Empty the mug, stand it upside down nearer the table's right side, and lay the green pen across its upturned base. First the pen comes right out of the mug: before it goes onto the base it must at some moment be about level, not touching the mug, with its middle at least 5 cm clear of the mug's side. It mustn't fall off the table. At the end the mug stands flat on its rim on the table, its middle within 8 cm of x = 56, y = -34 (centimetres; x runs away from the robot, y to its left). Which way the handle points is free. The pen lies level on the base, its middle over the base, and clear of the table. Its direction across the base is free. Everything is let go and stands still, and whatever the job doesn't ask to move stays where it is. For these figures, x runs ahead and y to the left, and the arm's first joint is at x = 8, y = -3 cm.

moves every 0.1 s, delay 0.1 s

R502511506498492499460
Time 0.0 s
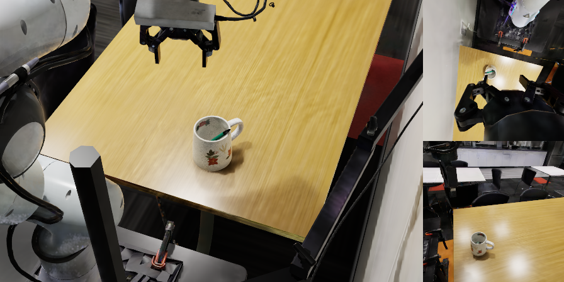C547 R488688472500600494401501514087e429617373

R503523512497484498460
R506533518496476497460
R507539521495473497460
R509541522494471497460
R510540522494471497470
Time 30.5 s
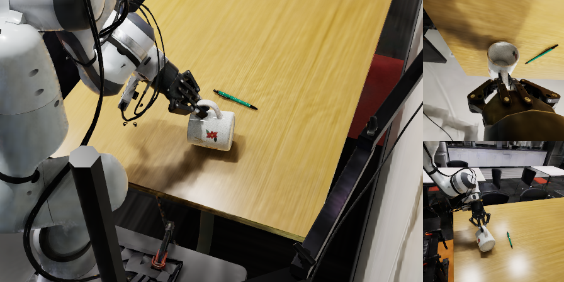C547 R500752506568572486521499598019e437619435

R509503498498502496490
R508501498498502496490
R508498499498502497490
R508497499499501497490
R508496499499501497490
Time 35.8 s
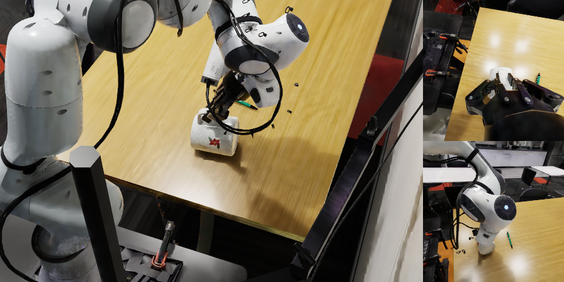C547 R500751503443581516523497597030e460623434

R502512511498500507500
R499509511498501505500
R498506509498501504500
R499506507498501504500
R500506505497502503500
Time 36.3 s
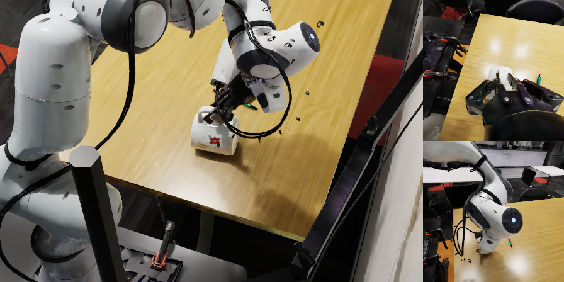C547 R500753505439578515522498598030e464627439

R501506503497502502500
R501504502498502501500
hold
hold
hold
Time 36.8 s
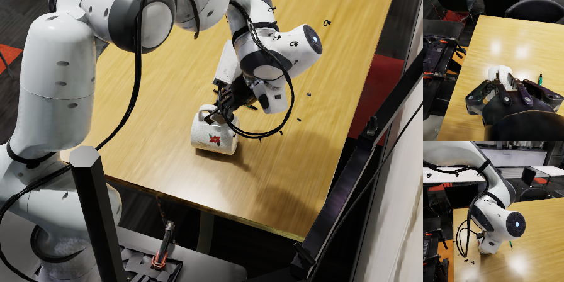C547 R501754506438577515523500597030e465628440

hold
hold
hold
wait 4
R499499499500500500470
R499499499500500500470
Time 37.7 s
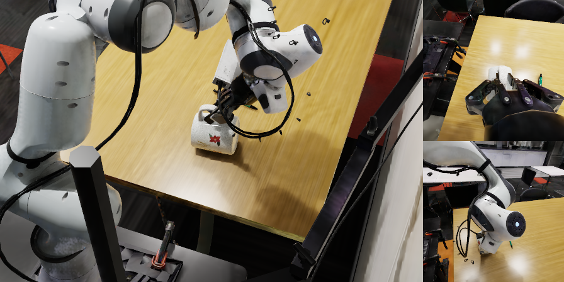C547 R501754506438577515523500597027e465628440

R499499499500500500473
R499500498500500500482
R499500498500500500482
R499500498500500500482
R499500499
R499500499
R500500499
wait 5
R500491499
R500482499
R503475498498502491490
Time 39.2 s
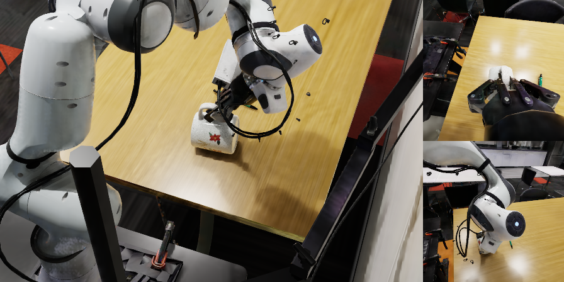C547 R500754505438577515523500597018e463627439

R506469497496503484490
R507469497494505478490
R505471497494505475490
R504477496494506475490
R505483495494506475490
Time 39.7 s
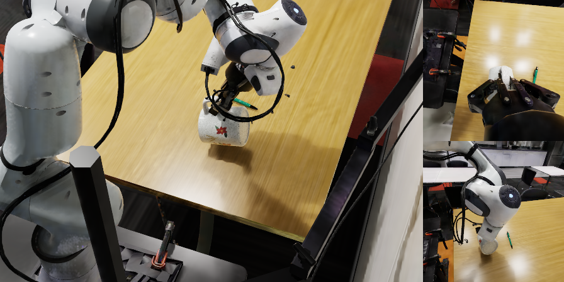C547 R504747505460591511528501596018e457621431

R508489494493506475490
R511492495493506475490
R513495497493506475490
R514496498493506475490
R515499499492506475490
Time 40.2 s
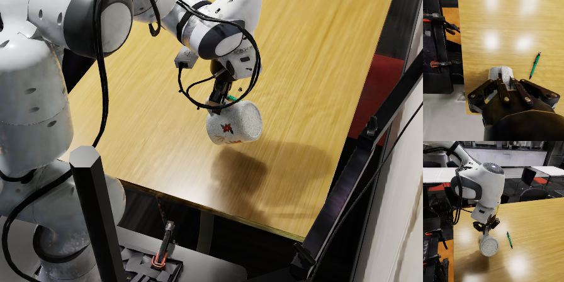C547 R507746502491600501536502593018e450616423

R516501499492506476490
R518503500492506476490
R520505500491506476490
R523508501491506476490
R526512502490506475490
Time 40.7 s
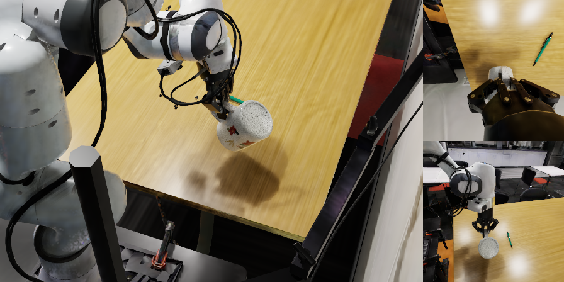C547 R512749499524596487544501590018e448617426

R528517503489506475490
R530519503487506475490
R533520503485506475490
R537520504484506474490
R538520506485505475490
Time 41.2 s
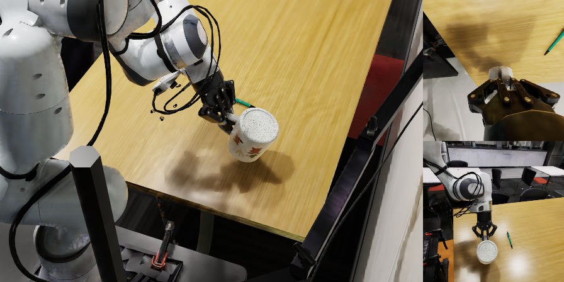C547 R516757496544586474551500586018e446621436

R536518507486504477490
R533515508488503480490
R530509508489502483490
R526505509491501487490
R523502509493500489490
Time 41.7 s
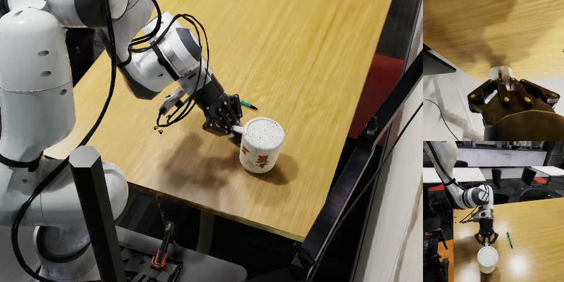C547 R522767495557573462555500583018e444629451

R520500508495499491490
R519498507495499492490
R517498507496499493490
R516498508496499494490
R515500507496499495490
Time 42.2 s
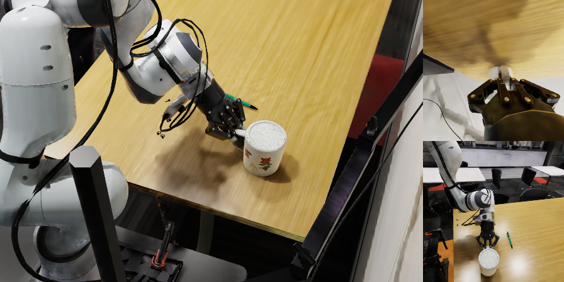C547 R523769496559571461556500583018e444633455

R514499507496499495490
R513499507496499495490
R513498506496499495490
R513498506496499495490
R513498506497498496490
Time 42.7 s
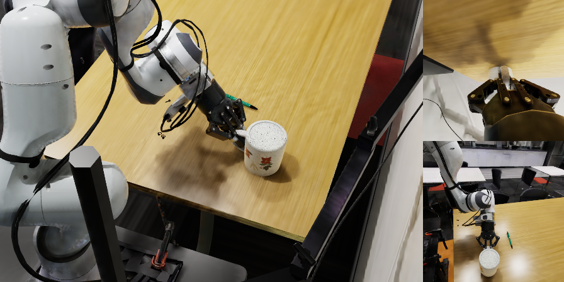C547 R524769496559570460556500583018e444634456

R513497506497498496490
R511497505497499496490
R508497505497499497490
R504497503
R502496501
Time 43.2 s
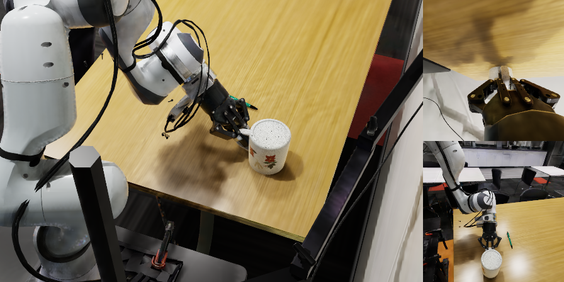C547 R527769498562567459555500583018e443636458

R500496499
R500496498
R499497498
R499498498
R498498499
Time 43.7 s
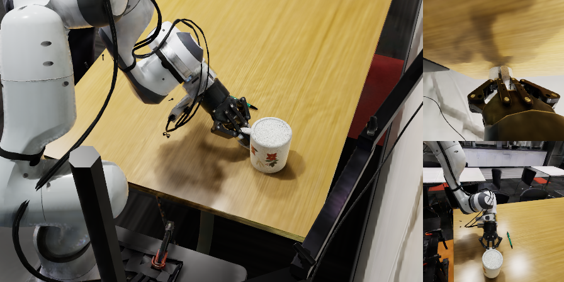C547 R527769498563566459555500583018e443636459

R498498499
R498498499
R498498499
R498498499
R498499498
R498500498
R498501497
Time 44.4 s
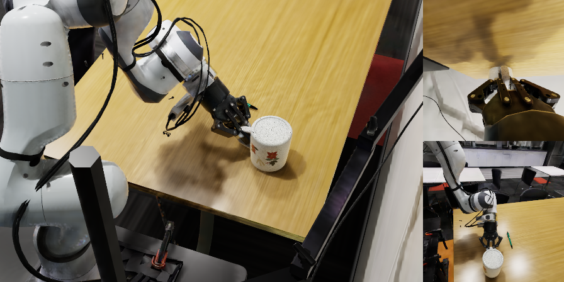C547 R527768498563566459555500584018e443636458

R498501497
R499501498
hold
hold
hold
